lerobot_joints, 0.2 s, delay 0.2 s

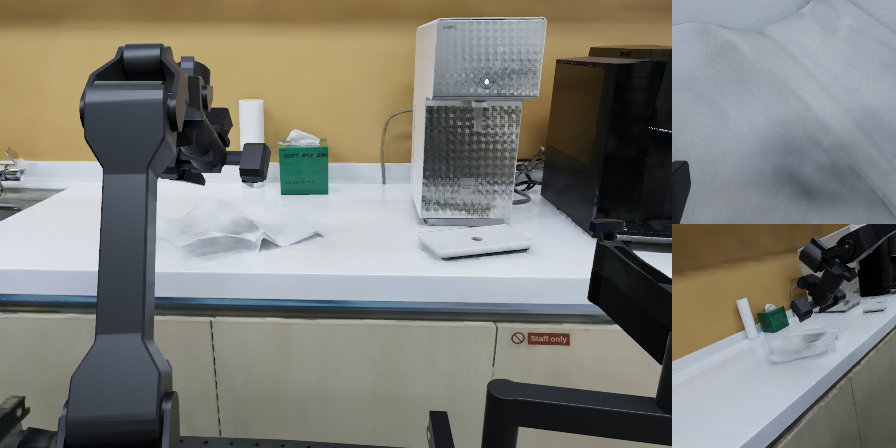R joints 8 121 106 -26 12 10, 585 50 116, 75 -10 -65, -12 -99 1, 86. Camera -340 -186 344, 95 4 -31, 5 -100 0
{"j1.pos": 8.4, "j2.pos": 121.5, "j3.pos": 105.6, "j4.pos": -26.0, "j5.pos": 12.0, "j6.pos": 9.8, "grip.pos": 100}

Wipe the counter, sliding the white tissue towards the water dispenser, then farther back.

{"j1.pos": 10.7, "j2.pos": 134.0, "j3.pos": 109.2, "j4.pos": -17.7, "j5.pos": 16.0, "j6.pos": 12.5, "grip.pos": 100}
